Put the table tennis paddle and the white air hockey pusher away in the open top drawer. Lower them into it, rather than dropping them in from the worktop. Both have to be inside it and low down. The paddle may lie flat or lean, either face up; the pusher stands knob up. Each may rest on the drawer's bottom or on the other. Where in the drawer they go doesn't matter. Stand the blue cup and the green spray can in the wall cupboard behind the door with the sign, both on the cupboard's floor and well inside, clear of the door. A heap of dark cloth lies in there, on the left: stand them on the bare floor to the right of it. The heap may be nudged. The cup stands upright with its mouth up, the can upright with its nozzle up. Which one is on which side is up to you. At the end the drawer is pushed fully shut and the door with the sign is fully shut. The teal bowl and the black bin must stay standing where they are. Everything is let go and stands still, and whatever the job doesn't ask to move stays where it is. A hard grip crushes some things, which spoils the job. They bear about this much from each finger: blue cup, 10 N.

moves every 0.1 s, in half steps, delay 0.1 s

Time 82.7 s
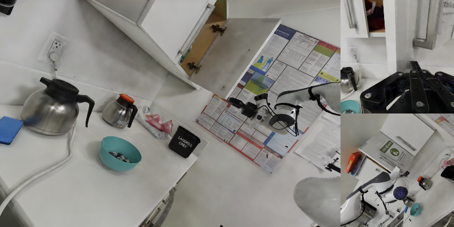C508 R563474468404509527527503596001e635428339

R363490426507506503500
R360492439507510503500
R356492456507516503500
R353492469507518503500
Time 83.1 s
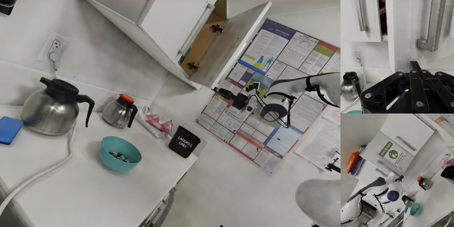C508 R541475458405509530530502595001e632429331

R351488485507520503500
R348484502505520503500
R352484522505520503500
R356488537503518506500
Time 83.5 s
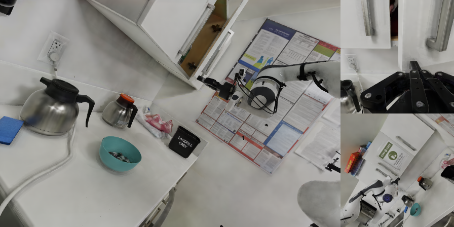C508 R519474452409510540540500592001e629429332

R375492550503516506500
R392496557501514506500
R417496559501512506500
R434496554501510504500
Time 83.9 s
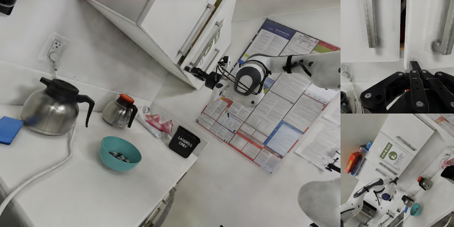C508 R503474455411508546546500589001e626429343

R457496542501506504500
R473494531
R497492517
R517490505
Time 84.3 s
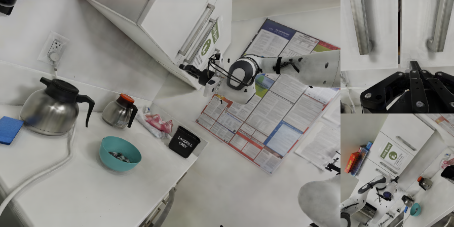C508 R498475458412508546547501588001e625430351

R551488489502504502540
R583488474502504502540
R603486462503504504540
R610480453505502505540
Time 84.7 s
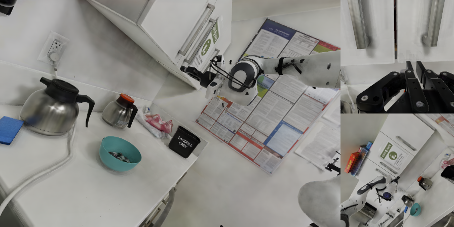C508 R505476458413510548548501588023e626429346

R593480453505500505540e533498385
R574480457503498506540e531502407
R547482467503498506540
R526484477501496506537
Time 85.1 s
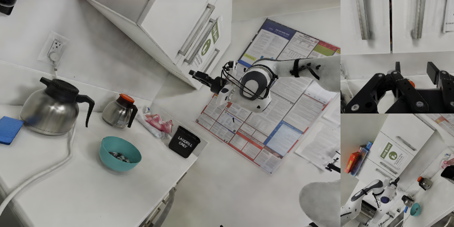C508 R516475453414510550550499587060e629429334

R512486486501496506528
R507486493501496506519
R503486495501496506510
R504486497501496508500
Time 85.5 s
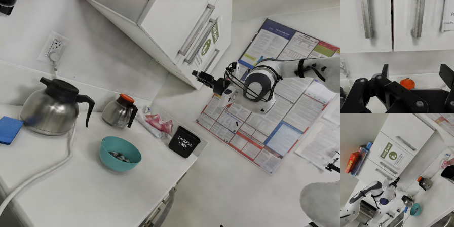C508 R517475452413509549549499587088e630429331

R504488497501498506500
R504492497
R501494496
R499496496
